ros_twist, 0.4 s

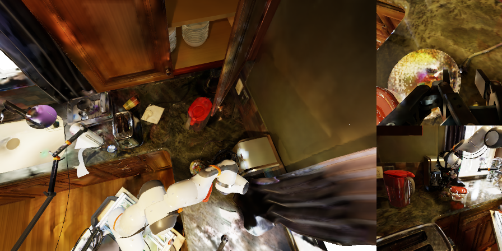R 574 -151 98, 12 74 -66, 96 -26 -10, 36. Camera 291 -193 1324, 34 23 -91, 57 -82 0

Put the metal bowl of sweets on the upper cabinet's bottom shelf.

twist: {linear: {x: 0.007, y: 0.030, z: -0.055}, angular: {x: 0.00, y: 0.01, z: 0.00}}
gripper: {position: 0.036}
